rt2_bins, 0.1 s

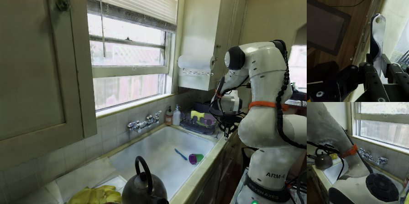R 263 -498 73, -6 -2 -100, 95 31 -6, 19. Camera 13 621 609, 64 -72 -28, -74 -67 3

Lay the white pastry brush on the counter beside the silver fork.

0 129 107 126 128 128 128 255
